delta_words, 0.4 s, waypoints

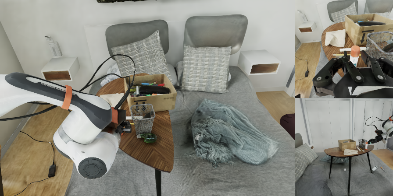R -126 561 627, 3 36 93, 100 1 -3, 45. Camera 652, 0 58 82, 100 0 0

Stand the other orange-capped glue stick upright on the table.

R right 10 up 60 away 10 tipnear 6 ccw 4 tipright 6 close 17
